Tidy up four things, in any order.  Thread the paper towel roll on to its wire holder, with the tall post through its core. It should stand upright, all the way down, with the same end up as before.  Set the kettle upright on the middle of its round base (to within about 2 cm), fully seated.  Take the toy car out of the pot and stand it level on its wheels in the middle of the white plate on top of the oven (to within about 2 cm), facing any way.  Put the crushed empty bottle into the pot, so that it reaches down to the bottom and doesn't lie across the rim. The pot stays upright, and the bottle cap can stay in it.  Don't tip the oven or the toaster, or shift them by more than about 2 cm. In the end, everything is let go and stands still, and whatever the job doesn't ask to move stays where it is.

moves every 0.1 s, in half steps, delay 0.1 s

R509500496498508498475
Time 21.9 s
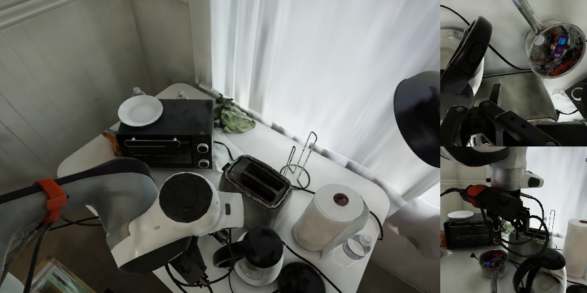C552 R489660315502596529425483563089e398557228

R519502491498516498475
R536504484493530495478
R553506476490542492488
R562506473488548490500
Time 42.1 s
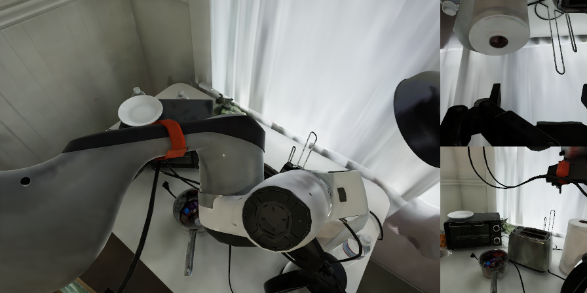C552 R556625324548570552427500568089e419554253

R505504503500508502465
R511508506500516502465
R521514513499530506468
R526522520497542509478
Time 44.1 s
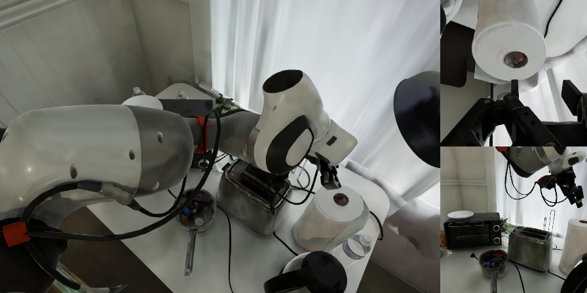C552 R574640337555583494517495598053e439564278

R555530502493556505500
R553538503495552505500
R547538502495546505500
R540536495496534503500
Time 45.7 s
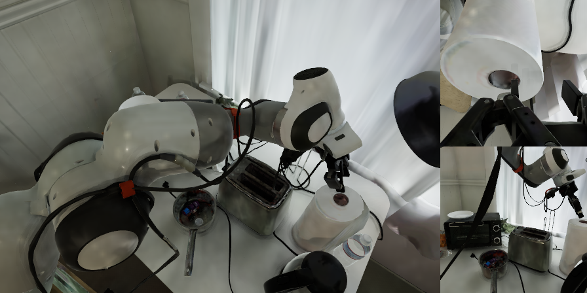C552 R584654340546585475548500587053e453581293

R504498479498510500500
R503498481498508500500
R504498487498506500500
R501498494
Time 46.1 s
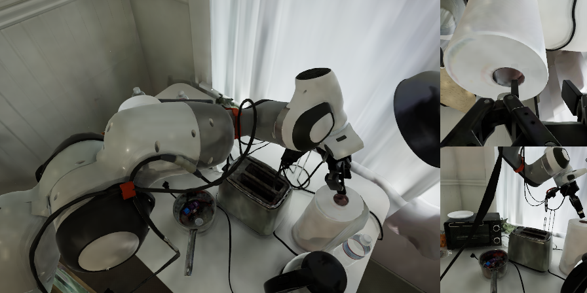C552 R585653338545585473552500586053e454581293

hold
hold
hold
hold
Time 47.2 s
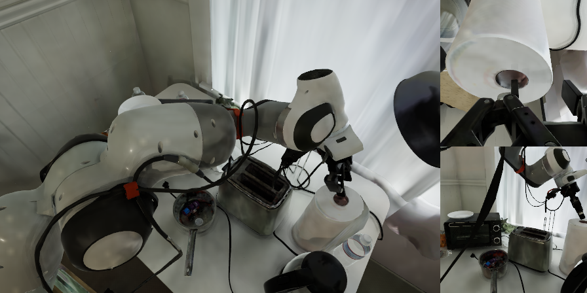C552 R585655337543585471555500583053e455582294

R507514495500504500500
R507512495
R507512495
R507514495
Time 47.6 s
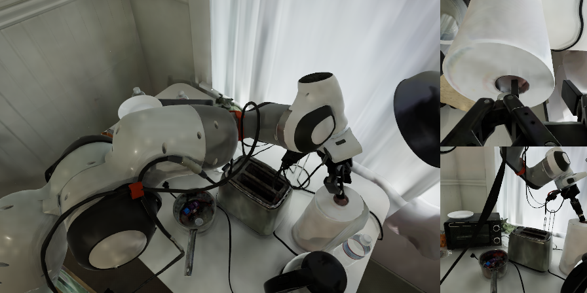C552 R585657337543585470557501583053e455584294

R508512497
R508514497
R509516496
R508512499
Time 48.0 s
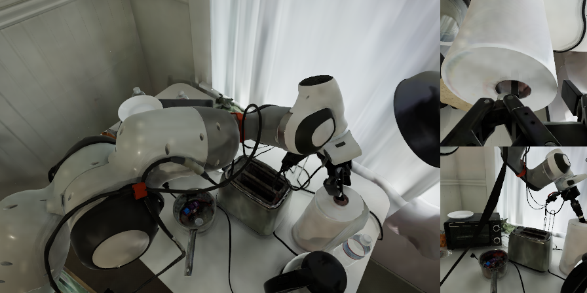C552 R586659336542585469557501582053e456585295

R510514498
R512514500
R512512500
R511508502504498497460
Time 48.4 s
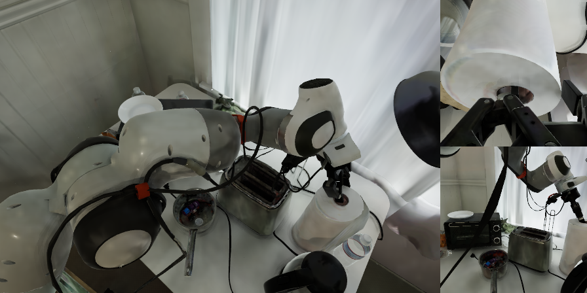C552 R586661335542585468557502582053e456585295

R511504502504498497460
R511502504504498497460
R509502503504498497461
R509504505504498497471
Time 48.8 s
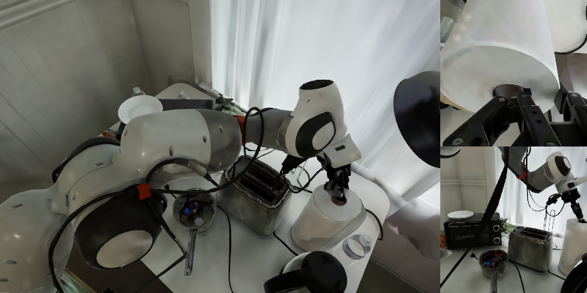C552 R586661335542585468558502582027e457586295

R507504503504498497475
R507504503504498497475
R504504501502500498476
hold
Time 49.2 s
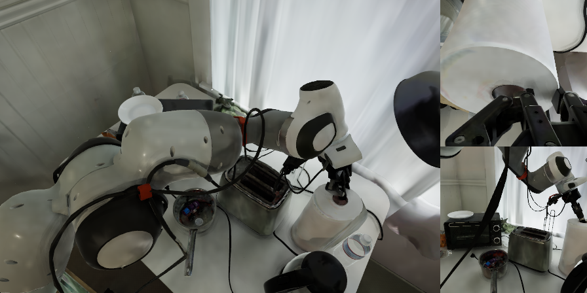C552 R587661335543585469557501582025e457586295

R498504500
R498504500
R496504501
R496504501
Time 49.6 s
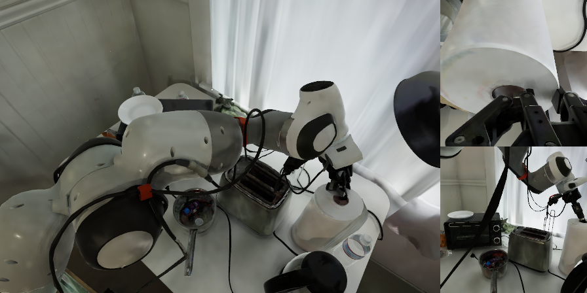C552 R588661335543585470557500582025e457586295

R496504501
R496504501
R496504501
R496504501
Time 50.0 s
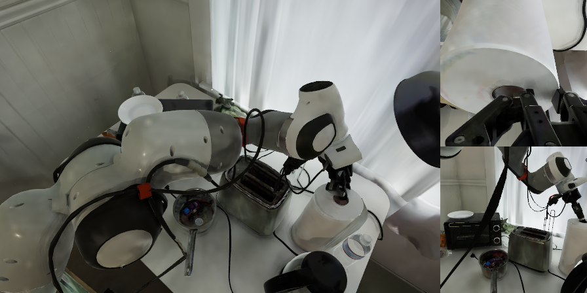C552 R588661336544585469557500582025e457585295

R496504501
R496504501
R496504501
R490478502500494502490
R487454504500488502490
R477408506500478500490
R468364506498468500490
R458326503498460500490
R460356495496468501490
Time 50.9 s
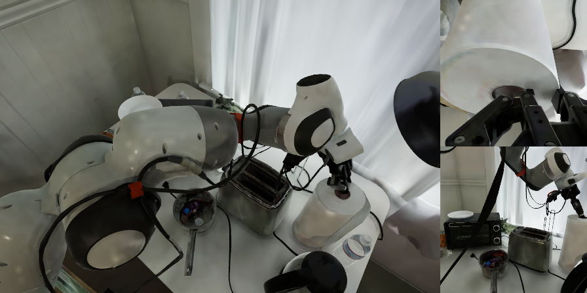C552 R587654339547584474551498586025e454582294

R456356494496466501490
R452370502494458501490
R449368513494450499490
R447374522494444499490
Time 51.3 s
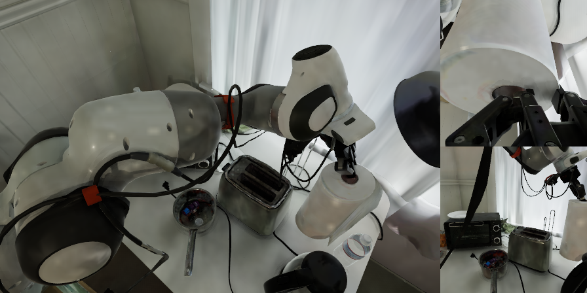C552 R583635340552584482536498593025e448573288

R443380524493442497490
R442394527495440497490
R442406529495440497490
R444418528495440497490
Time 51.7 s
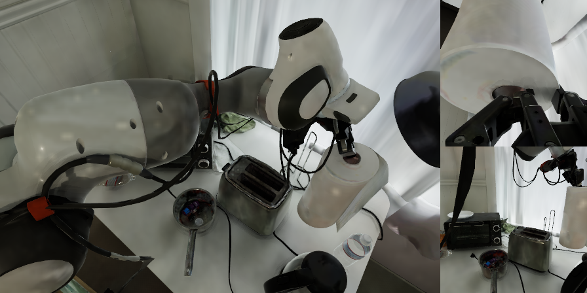C552 R578621346556582495511498599025e442567282

R446424530495440497490
R448428529495440497490
R451432531495440495490
R453434533495438493490
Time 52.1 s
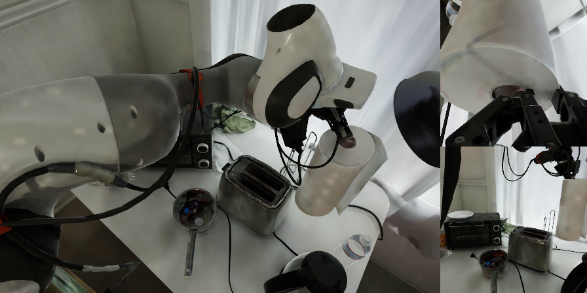C552 R571614352556582510485498599025e437563277

R453436535495438493490
R451436535495438493490
R451436535494440491490
R452436537494440491490
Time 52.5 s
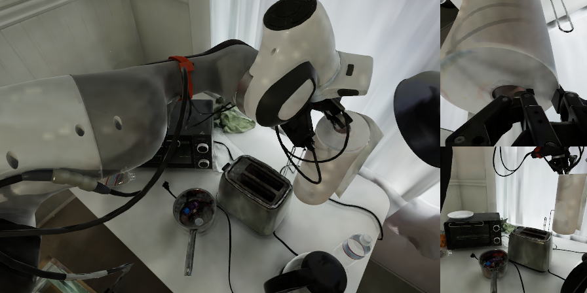C552 R566608359552581525458499591025e434561275

R452436537494440491490
R454434539494438491490
R456434540494438489490
R463430545494438489490
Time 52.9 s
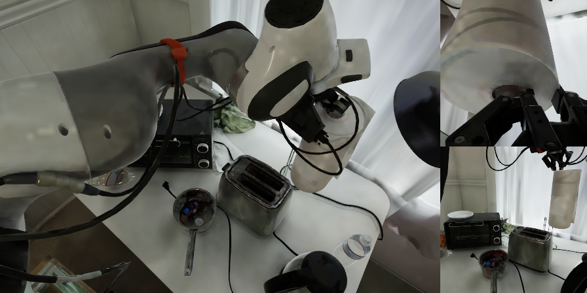C552 R560604366546580538436500577025e433560273

R468426550494438491490
R482420560494438491490
R498414569494438491490
R521418573496444491490
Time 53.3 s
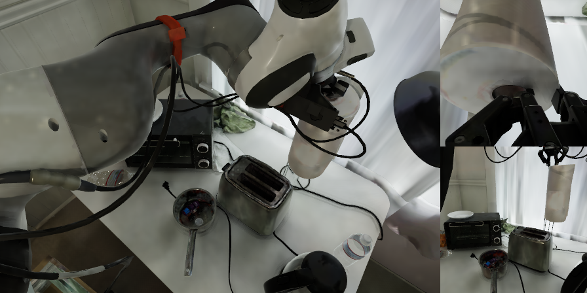C552 R555597373536579549418502557025e434561274

R535426573496452491490
R542434566497460492490
R540442556499466492490
R535446547499470492490
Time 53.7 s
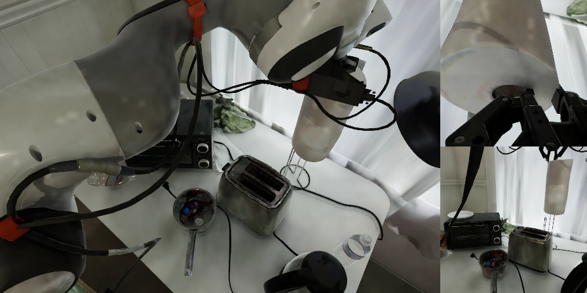C552 R558591382527579554409504541025e443567281

R526460534501476492490
R518470523501480494490
R513478514501482494490
R505480507499484494490
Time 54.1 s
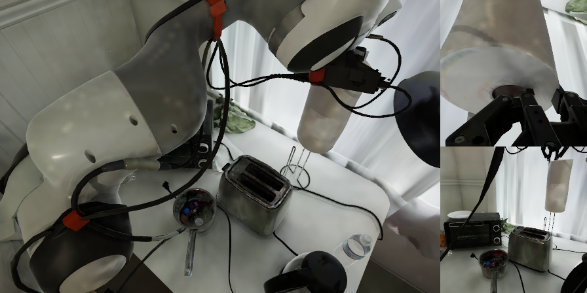C552 R562591387524579556406505534025e451575286

R503480504499484494490
R500478502499486494490
R498476500499486496490
R498472498501486496490
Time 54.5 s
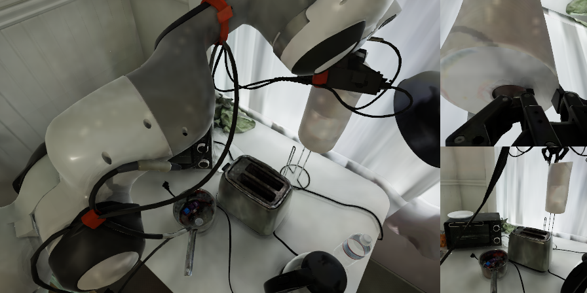C552 R563593389523579556405506532025e454577287

R495470497501488496490
R495468495501488496490
R495466493501490496490
R495464493501490496490
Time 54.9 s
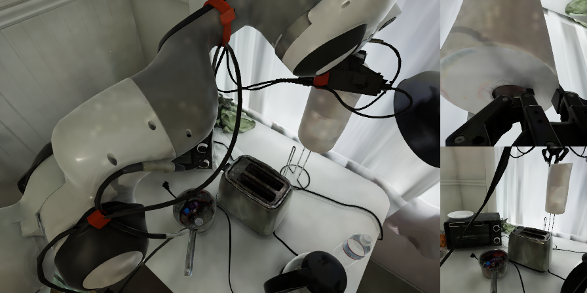C552 R564594390523579557405505531025e454578288

R495464493499490496490
R495468493499492496490
R497478496499494496490
R500490500
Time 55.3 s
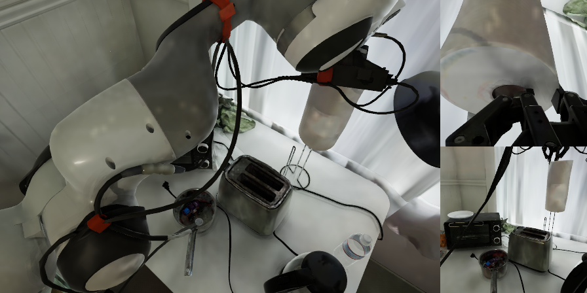C552 R563590389522579558404506527025e455579288

hold
R502506502
R502506500
hold
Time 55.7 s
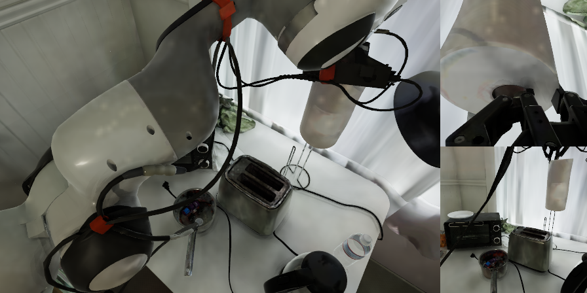C552 R563589389521579558404507526025e456579288

hold
R500498498
hold
hold
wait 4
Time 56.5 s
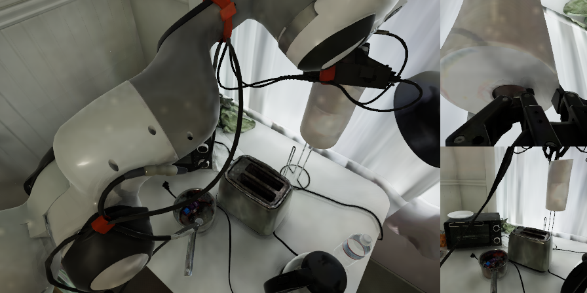C552 R563590389521579558404507526025e456579288

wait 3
R498502498498500500490
R500506498498498500490
R502512500496496503490
R502518500496496503490
R504518501496496503490
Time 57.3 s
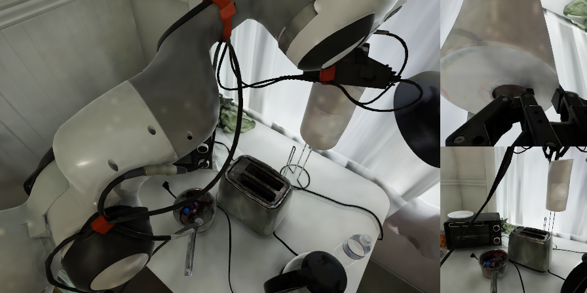C552 R563590389521579557404507525025e456580288

R511520502
R511522504
R513520504
R513522504
